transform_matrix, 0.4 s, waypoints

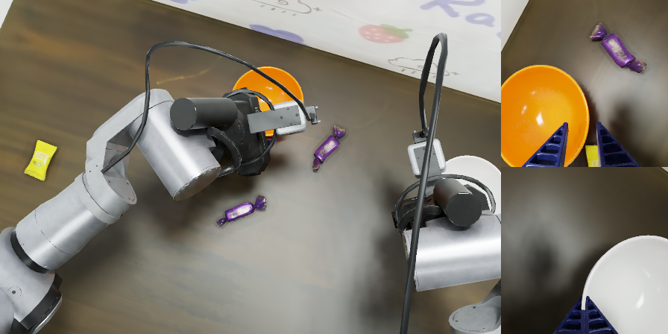R 414 -209 91, 44 0 -90, 49 -84 24, 3. L 447 57 79, 43 -38 -82, -84 -49 -22, 27. Camera 174 3 1009, 22 7 -97, 30 -95 0
right matrix: 0.754 0.492 0.435 0.414 0.546 -0.838 0.002 -0.209 0.366 0.236 -0.900 0.091; gripper: 0.003
left matrix: 0.318 -0.845 0.431 0.447 -0.787 -0.488 -0.377 0.057 0.528 -0.220 -0.820 0.079; gripper: 0.027

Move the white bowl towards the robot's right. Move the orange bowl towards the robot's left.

right matrix: 0.653 0.624 0.429 0.327 0.660 -0.747 0.081 -0.155 0.371 0.230 -0.900 0.084; gripper: 0.000
left matrix: 0.380 -0.818 0.432 0.458 -0.789 -0.530 -0.311 0.048 0.483 -0.223 -0.847 0.041; gripper: 0.026
